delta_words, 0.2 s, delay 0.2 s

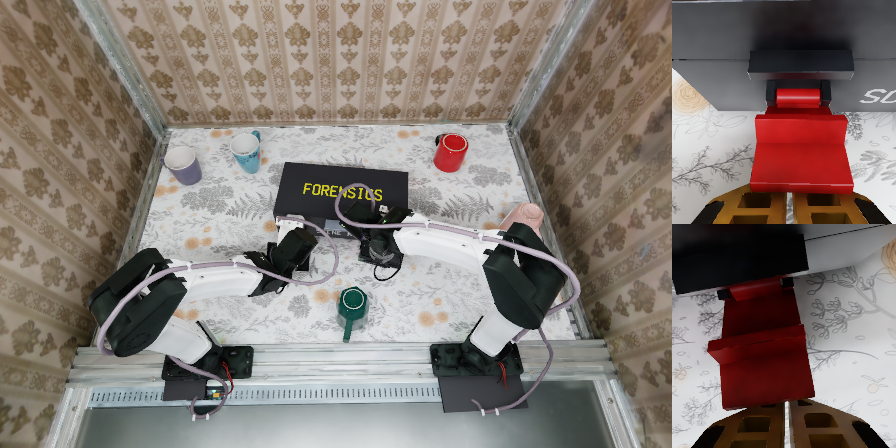R 103 839 399, 7 96 29, 96 1 -27, 0. L -113 849 434, 6 70 71, 100 1 -9, 0. Camera 901, -1 86 51, 100 1 0

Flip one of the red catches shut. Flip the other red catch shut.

R left 2 up 22 away 26 tipaway 1 ccw 1 tipright 1 L right 7 up 28 away 17 tipnear 5 cw 2
